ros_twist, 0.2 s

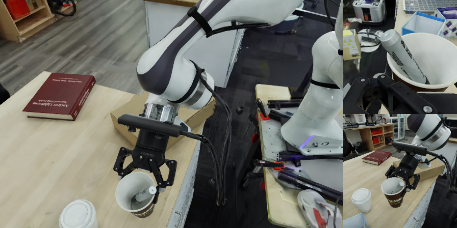R 519 422 134, 9 87 -49, 99 -11 -1, 81. Camera 404 617 640, 12 -68 -73, -98 -17 0

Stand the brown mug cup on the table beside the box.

twist: {linear: {x: 0.000, y: 0.025, z: -0.057}, angular: {x: 0.01, y: -0.02, z: 0.01}}
gripper: {position: 0.081}
